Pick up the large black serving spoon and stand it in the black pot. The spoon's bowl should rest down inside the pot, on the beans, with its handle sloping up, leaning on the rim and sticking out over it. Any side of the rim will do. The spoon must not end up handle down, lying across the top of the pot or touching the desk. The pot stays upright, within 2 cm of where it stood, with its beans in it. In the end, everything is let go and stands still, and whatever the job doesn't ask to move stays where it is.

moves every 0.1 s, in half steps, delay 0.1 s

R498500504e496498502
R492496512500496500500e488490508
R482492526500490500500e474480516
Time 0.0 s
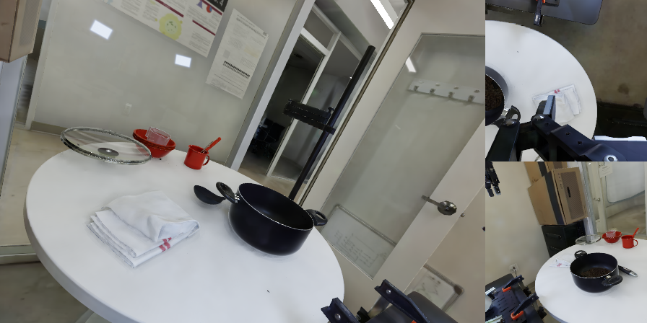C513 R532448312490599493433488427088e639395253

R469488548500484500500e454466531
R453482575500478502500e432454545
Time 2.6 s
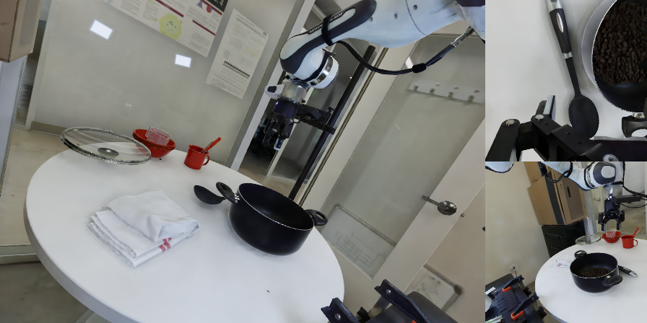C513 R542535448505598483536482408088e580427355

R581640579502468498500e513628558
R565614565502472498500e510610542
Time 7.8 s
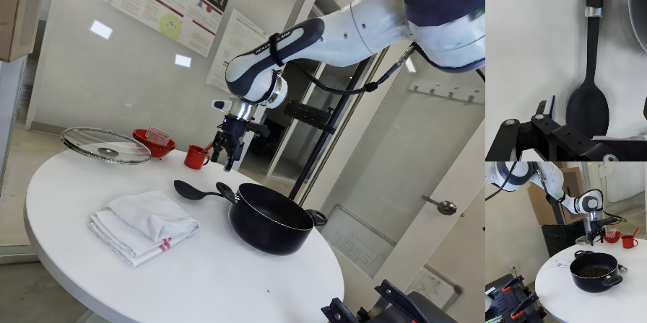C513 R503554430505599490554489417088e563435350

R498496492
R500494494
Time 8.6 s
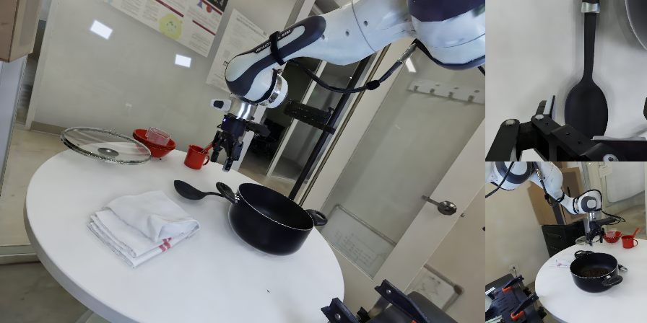C513 R503554429505599490553489416088e563434350

hold
hold
R510530502500500500465
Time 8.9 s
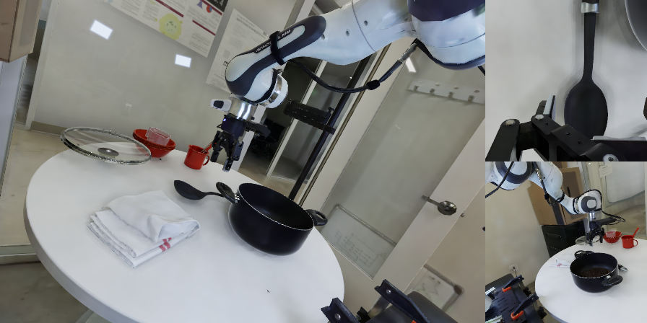C513 R503554429505599490553489416087e563434350

R518560504500500500465
R524584508500500500466
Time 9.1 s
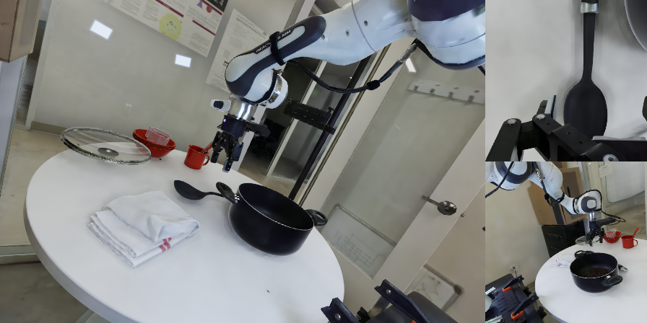C513 R504557428506599490553488416072e563435350

R520602508500500500476
R514610508502500500485
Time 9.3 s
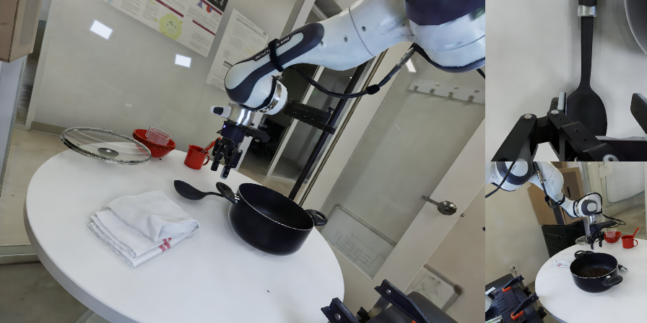C513 R506561428506599490552488416059e563437351

R506596508502498500494
R500576510
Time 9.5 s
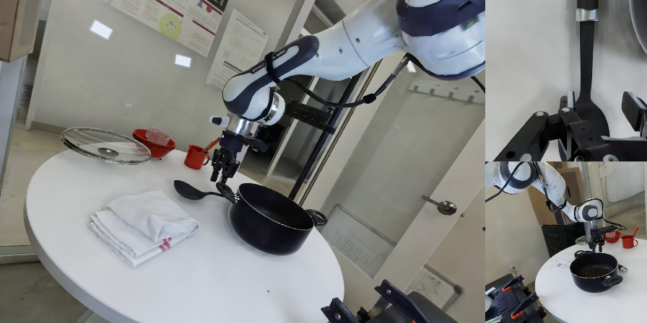C513 R507569427506599489552488416052e563440352

R496558512
R494538516
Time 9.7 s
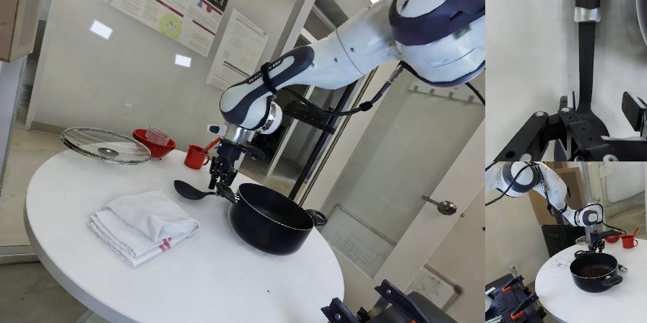C513 R508574426506599489552488416052e563443353

R492528518
R492520518
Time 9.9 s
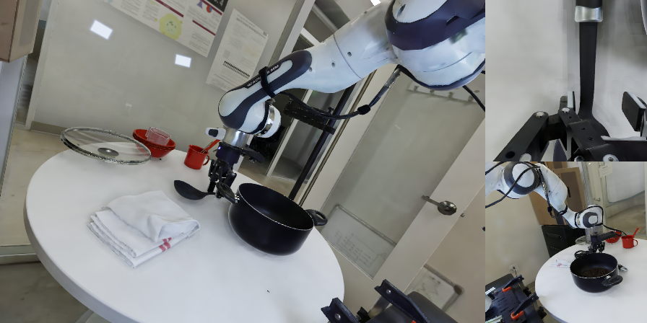C513 R508575426506599489552488416052e563444353

R492516518
R494514518502498500460
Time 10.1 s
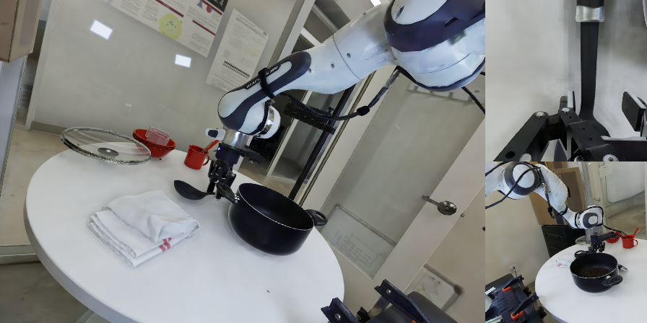C513 R508575426506599489552488416052e563444353

R494514518502498500460
R494516516502498500460
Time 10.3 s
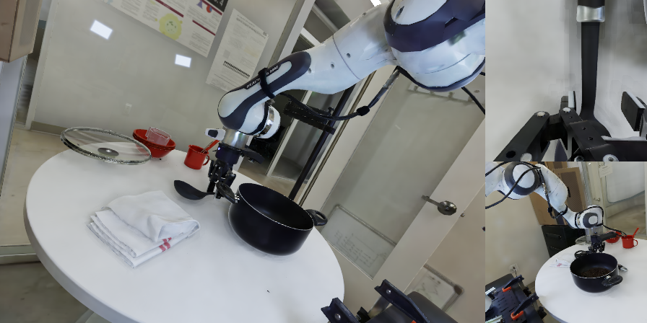C513 R507575427506599490552488416037e562445353

R494514514502498500460
R496510510500498500467
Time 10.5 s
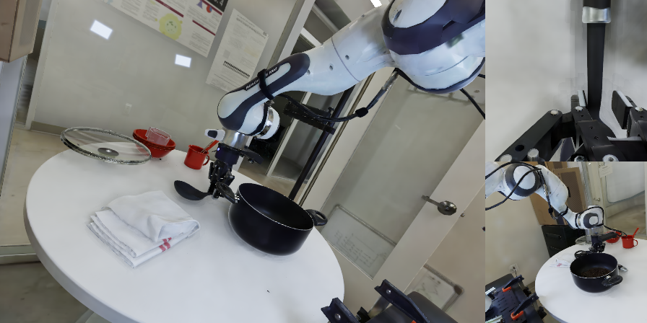C513 R507577427506599490552489415024e562446353

R496504508500498500476
R500490504500498500479
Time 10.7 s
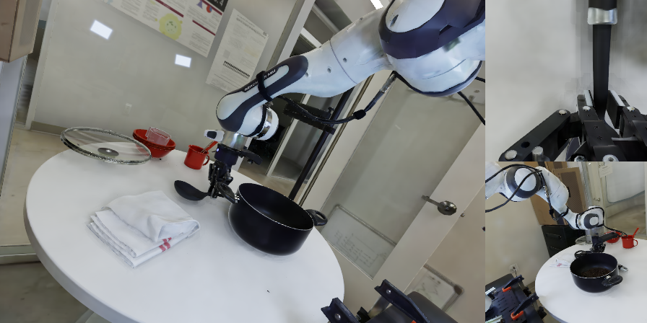C513 R506577429505599491553489416020e562447353

R502476500498498500479
R504454500498500500479
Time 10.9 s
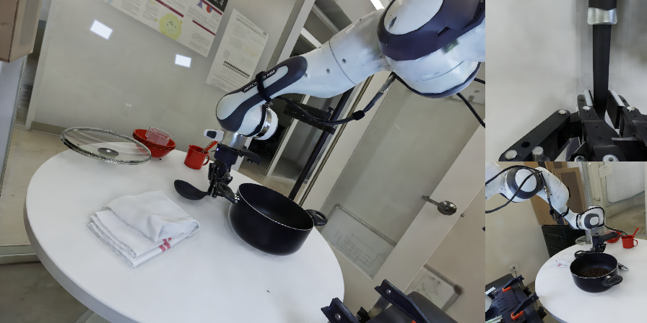C513 R506576429505599491553490416020e562448353

R504432504
R514402508
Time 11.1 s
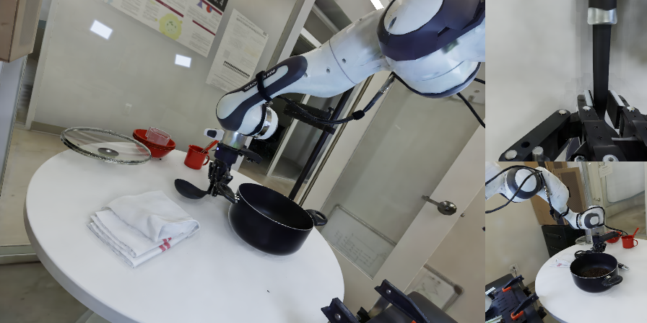C513 R506575431505600492553491416020e562447353

R524378510
R524396502
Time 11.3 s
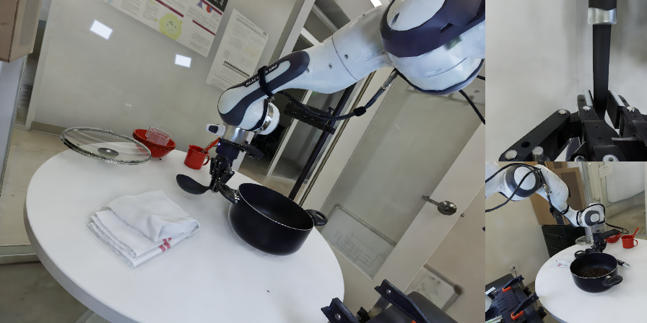C513 R506569433505600493553491416020e563444353

R522426492
R520458480494500500490
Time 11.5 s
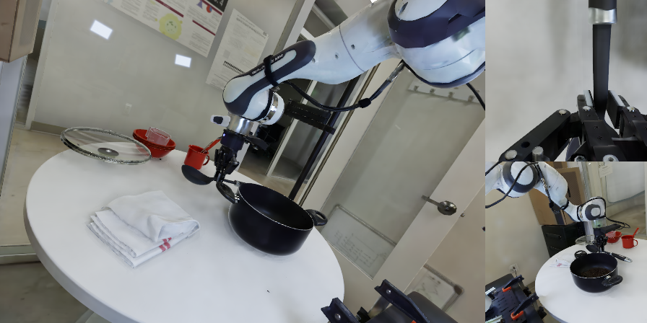C513 R507562435505600493553491416020e564441353

R518478474494500500490
R516484472494500500490
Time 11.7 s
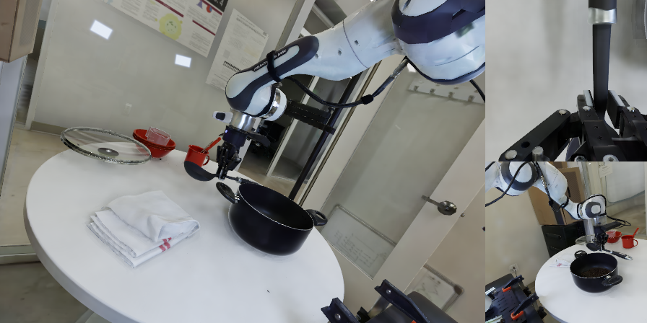C513 R507562435506600493553491416020e564440352

R514480476494500500490
R512480478
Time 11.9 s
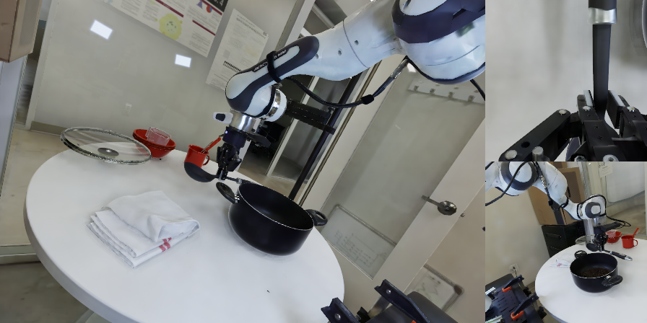C513 R508562434506600493553491416020e564439352

R510486480
R508494480
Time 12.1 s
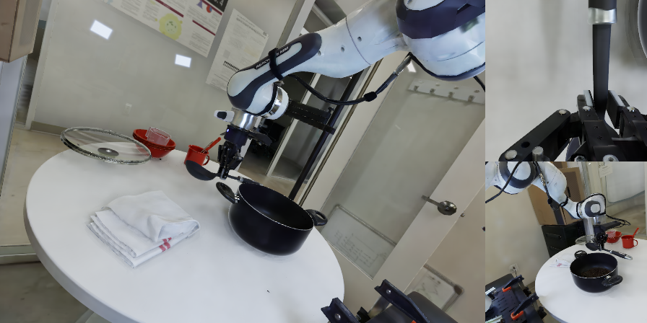C513 R508559434506600492553490416020e564438352

R504502484
R500506488
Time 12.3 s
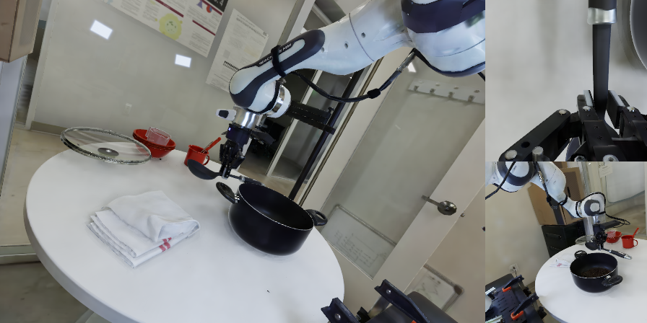C513 R509559432506599491553489416020e565436352

R496508496
R496506500
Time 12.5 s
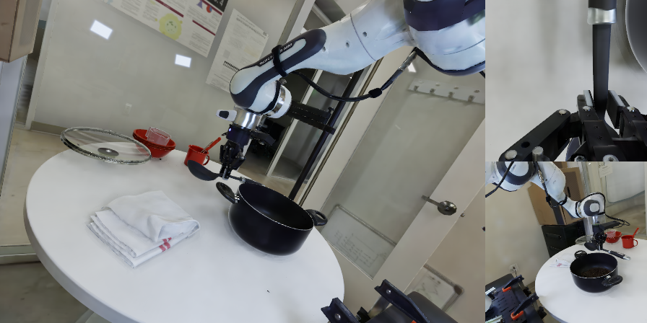C513 R509559431506599490553488416020e565436352

R496502504
R496502506
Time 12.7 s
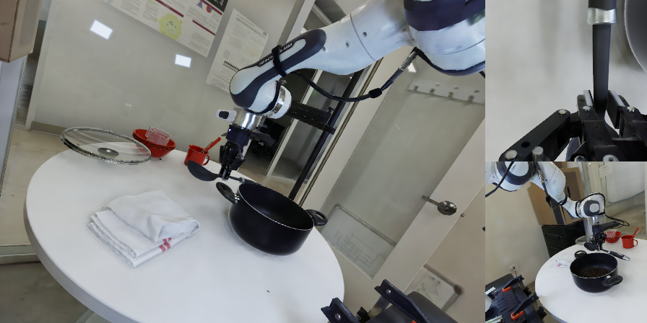C513 R509559431506599490553488416020e565436352

R496502506
R496502506
R496502506
R496502506
R496502506
R496502504
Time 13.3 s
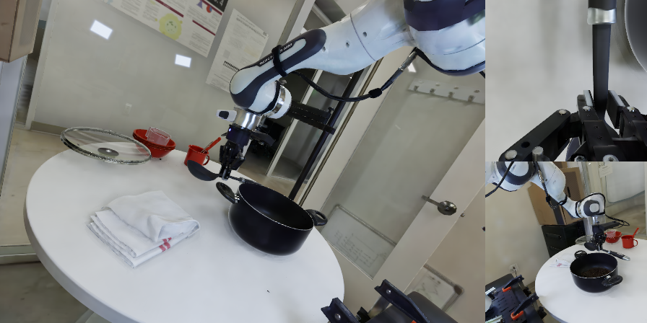C513 R509559431506599490553489416020e565436352

R498504504
R498506502
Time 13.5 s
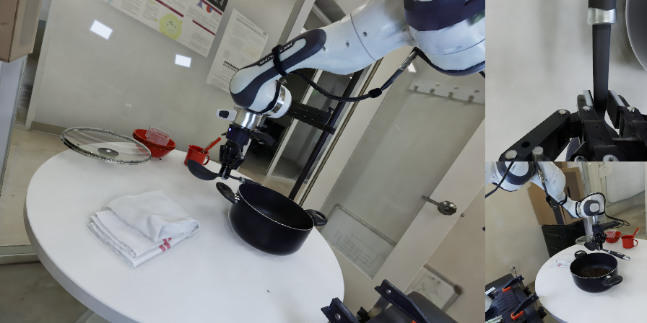C513 R509559432505599490553489416020e565436352

R498506502
R500504502
